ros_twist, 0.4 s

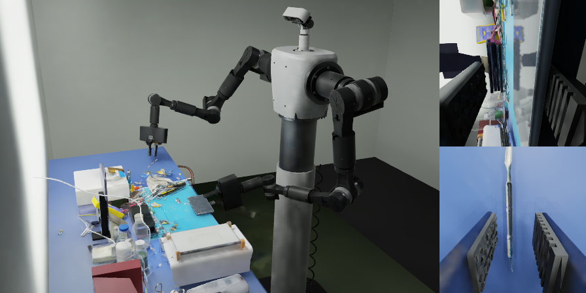R 577 -483 45, 15 18 -97, 77 -63 0, 25. L 460 75 22, 98 -3 -20, -20 1 -98, 37. Camera 990 1678 878, -32 -88 -34, -94 34 0

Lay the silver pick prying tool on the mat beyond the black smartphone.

right_twist: {linear: {x: 0.005, y: -0.005, z: -0.019}, angular: {x: 0.00, y: 0.00, z: 0.00}}
right_gripper: {position: 0.025}
left_twist: {linear: {x: -0.002, y: -0.001, z: -0.002}, angular: {x: 0.00, y: 0.00, z: -0.01}}
left_gripper: {position: 0.000}
